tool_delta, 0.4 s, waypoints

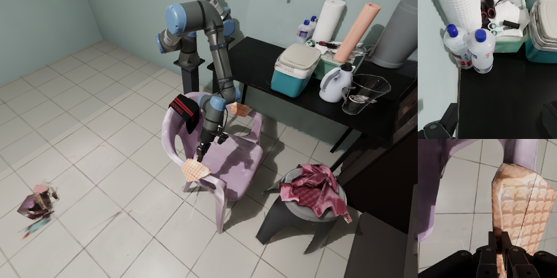R -39 877 572, -29 82 -49, -37 -57 -73, 9. L 449 369 1506, 40 87 -30, -61 0 -80, 88. Camera 802, 1 78 63, 100 -1 0

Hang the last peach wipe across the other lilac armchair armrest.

R500494510490500500491
